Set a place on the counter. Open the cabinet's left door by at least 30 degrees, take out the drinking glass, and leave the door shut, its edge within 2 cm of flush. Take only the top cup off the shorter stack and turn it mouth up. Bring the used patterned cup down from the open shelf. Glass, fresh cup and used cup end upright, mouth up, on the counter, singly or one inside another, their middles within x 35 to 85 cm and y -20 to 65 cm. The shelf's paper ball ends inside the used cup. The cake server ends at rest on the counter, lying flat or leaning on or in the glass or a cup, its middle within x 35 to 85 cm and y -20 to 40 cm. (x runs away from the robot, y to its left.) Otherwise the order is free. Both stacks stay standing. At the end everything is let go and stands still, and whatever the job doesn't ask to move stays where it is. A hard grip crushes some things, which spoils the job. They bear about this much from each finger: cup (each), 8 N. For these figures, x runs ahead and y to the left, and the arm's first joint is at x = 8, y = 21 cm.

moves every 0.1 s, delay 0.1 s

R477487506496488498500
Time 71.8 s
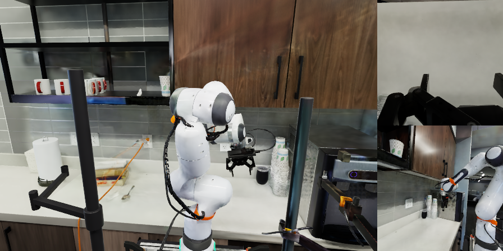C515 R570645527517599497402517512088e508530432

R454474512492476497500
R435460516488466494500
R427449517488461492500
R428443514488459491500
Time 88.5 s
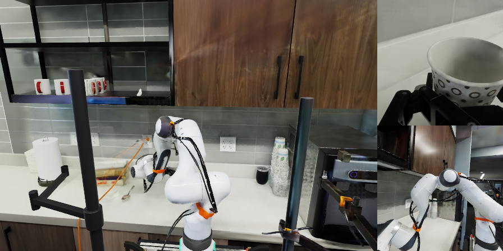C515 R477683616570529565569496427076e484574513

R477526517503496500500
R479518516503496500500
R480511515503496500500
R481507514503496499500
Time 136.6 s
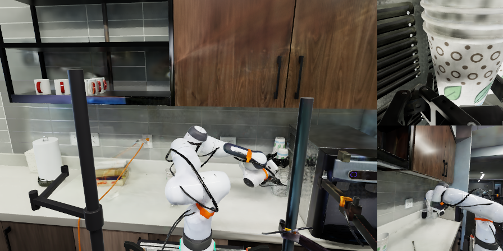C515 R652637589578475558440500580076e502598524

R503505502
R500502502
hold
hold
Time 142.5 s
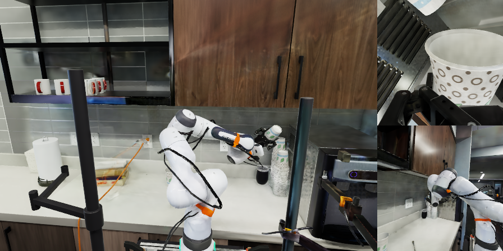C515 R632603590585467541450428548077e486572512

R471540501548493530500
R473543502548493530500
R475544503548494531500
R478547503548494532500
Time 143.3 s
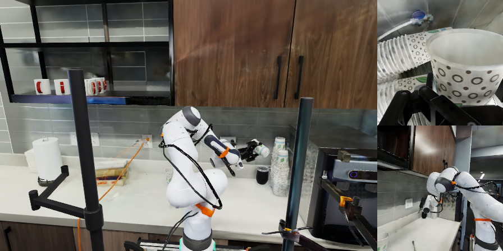C515 R616631594594488531500407462077e489566509

R485559511548496534500
R486563513547496535500
R486566513547497536500
R487570514546498537500e525508510
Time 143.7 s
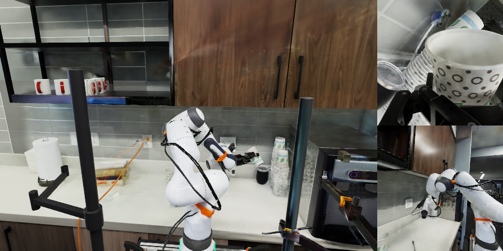C515 R610648597594502533527437427077e493567511

R487574515545499537500e527513512
R488581516542499536500
R489587516539499535500
R494583512527499525500
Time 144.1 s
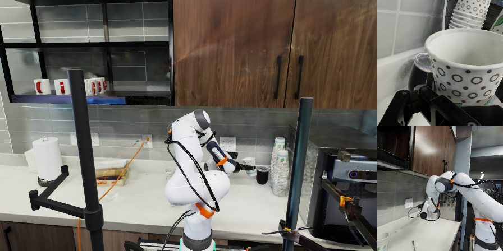C515 R605668601591518539541483411077e499571514

R499579508516500516500
R501565506509500509500
R501553506505499506500
R502540505504499505500
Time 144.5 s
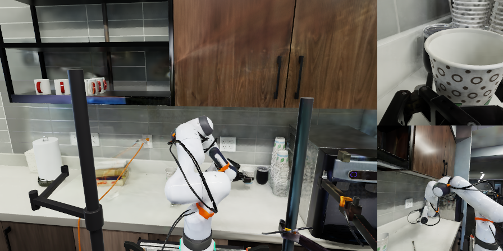C515 R604686602588522541542497409077e502579518

R502531504504500504500
R503523503503500504500
R503517501503500504500
R503514500503501504500
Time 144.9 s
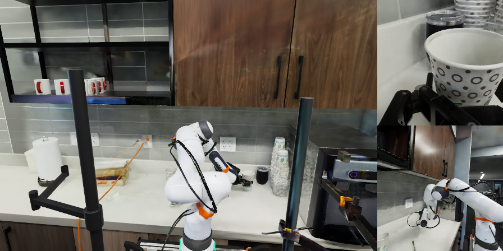C515 R604690603588522542543498410077e503584520

R502513499503501504500
R502513499503501504500
R502514498503501504500
R502513498502501503500
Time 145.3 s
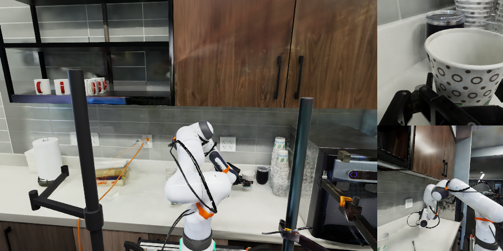C515 R605691603588523542543500410077e503584521

R501510499
R500506500
R500503501
hold
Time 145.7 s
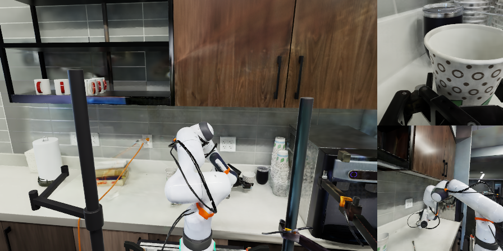C515 R605694603588524542543502410077e503586521

hold
R500498499
R500498498
R500498498
R500498498
R500498499
R500498499
R500498499
R500498499
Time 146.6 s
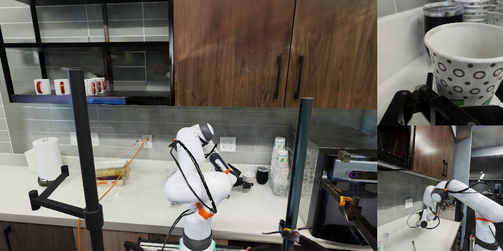C515 R605694603588524541542502409077e503586521

R500498499
R499498499
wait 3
R499499499499499500511
R499499499499499500512
R499499499500500500509
R499499499
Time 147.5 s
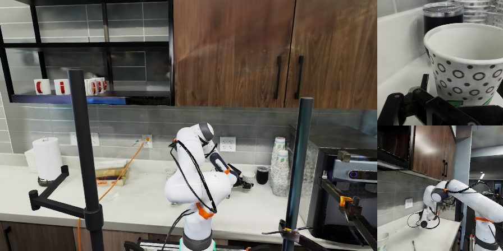C515 R605694603588524541542502409088e503586521

hold
hold
hold
hold
hold
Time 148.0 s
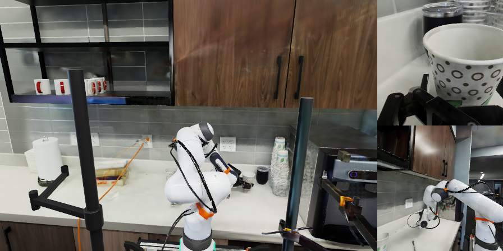C515 R605694603588524541542502409088e503586521

hold
R490498496
R481497491
R463492482
R451486475
R440475465506502497500
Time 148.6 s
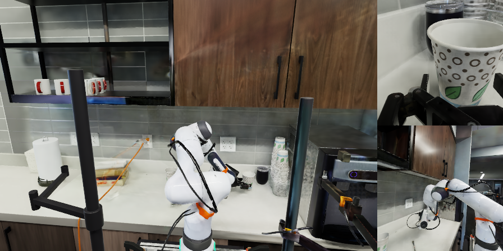C515 R597693600587525542543500410088e498582519

R435467458510503495500
R447453448518506490500
R461443440524507485500
R485434437530507481460
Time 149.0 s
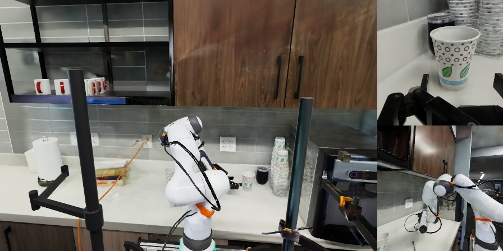C515 R580683589590512541541507409088e486574513

R502430437533506479460
R517427442534503478460e483497491
R524425447533500478469e488502496
R528425451532496478479
